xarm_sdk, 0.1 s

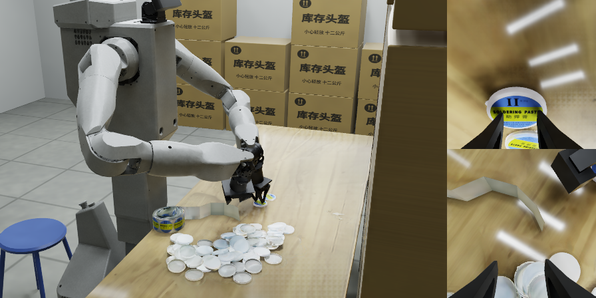R 456 -157 112, -30 43 -85, 82 57 0, 44. L 488 62 21, 10 20 -98, -90 43 -1, 30. Camera 954 -1659 880, -32 88 -34, 94 34 0
right.set_servo_cartesian([456.1, -157.0, 111.9, -179.7, -31.8, 124.5])
right.set_gripper_position(418)
left.set_servo_cartesian([488.4, 61.8, 21.2, -179.7, 12.8, -115.2])
left.set_gripper_position(284)

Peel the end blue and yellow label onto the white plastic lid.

right.set_servo_cartesian([456.2, -157.1, 111.8, -179.7, -31.8, 124.5])
right.set_gripper_position(425)
left.set_servo_cartesian([486.5, 63.8, 45.5, -179.5, 10.2, -115.4])
left.set_gripper_position(662)
